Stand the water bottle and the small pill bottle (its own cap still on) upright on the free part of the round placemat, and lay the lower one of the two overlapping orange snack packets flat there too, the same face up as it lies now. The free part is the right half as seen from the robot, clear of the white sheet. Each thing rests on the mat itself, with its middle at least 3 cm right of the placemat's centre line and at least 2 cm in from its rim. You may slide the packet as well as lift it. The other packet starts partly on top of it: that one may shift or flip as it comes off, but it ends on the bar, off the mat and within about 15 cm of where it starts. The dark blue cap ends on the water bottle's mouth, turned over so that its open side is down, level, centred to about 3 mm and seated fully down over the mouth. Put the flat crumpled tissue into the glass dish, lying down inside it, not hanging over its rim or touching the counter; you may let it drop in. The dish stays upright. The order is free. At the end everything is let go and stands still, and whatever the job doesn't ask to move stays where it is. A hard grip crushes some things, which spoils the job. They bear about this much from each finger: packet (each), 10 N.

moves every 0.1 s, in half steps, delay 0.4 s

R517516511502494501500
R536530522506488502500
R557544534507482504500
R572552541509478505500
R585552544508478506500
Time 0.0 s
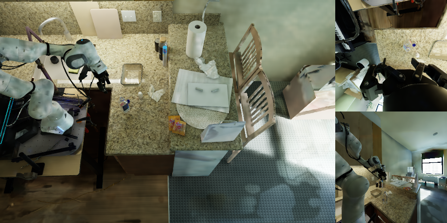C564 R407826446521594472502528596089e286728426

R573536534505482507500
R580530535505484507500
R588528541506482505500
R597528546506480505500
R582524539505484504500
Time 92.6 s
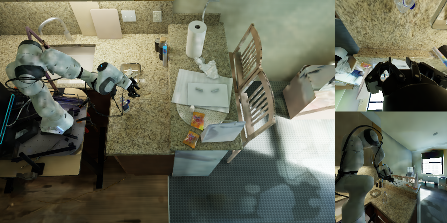C564 R453847454549587504493500600057e339724422

R437496495497506500500
R437502492496506499500
R429512492496504499500
R448506488496506499500
R456514485496506499500
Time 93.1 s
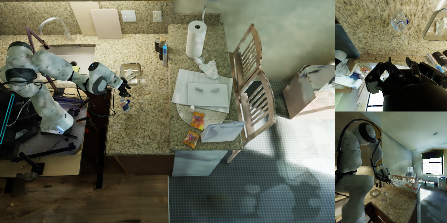C564 R438849456546589505492499600057e330722417

R466520485497506497500
R471524484497506497500
R479524488498506496500
R489520491500504497500
R498516493
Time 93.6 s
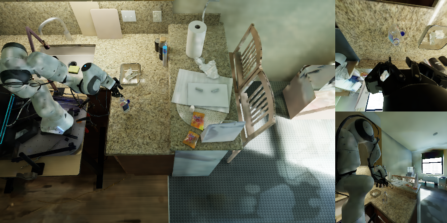C564 R424855458542590505491499600057e325722415

R505514494
R509512495
R511512496
R514510496
R514510496
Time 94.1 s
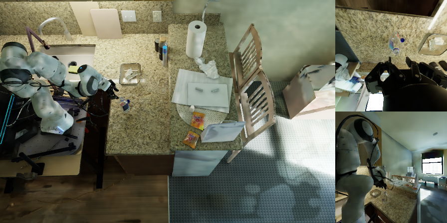C564 R416860457542591503491500600057e325722416

R517508495
R522504495
R527500496
R532496495
R534494497
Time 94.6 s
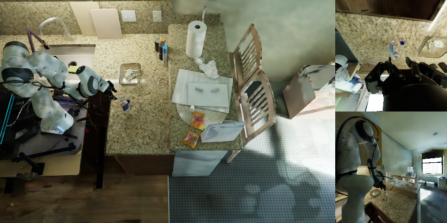C564 R412863457541591503491501600057e327722417

R535494495
R535492495
R531494497
R521498499
R512500502
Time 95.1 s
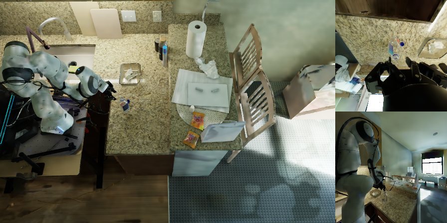C564 R411864457541591503491500600057e327722418

R503502503
hold
hold
hold
hold
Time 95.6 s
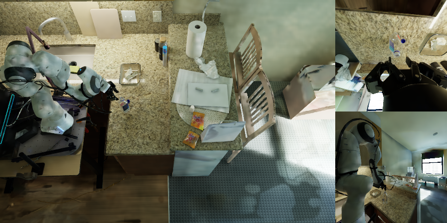C564 R415864457543590503493500600057e329722419

hold
hold
hold
hold
hold
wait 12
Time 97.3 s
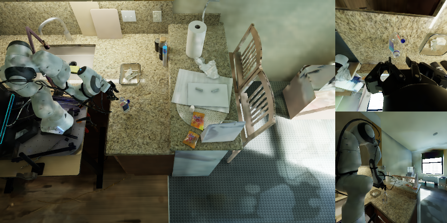C564 R415864457543590503493500600057e330722419

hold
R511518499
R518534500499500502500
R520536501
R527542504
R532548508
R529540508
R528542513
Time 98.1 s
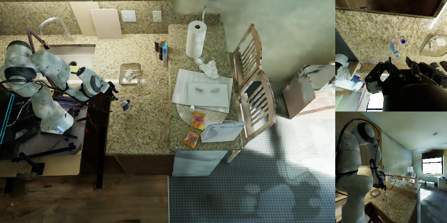C564 R415864456544590503492501600057e330722419

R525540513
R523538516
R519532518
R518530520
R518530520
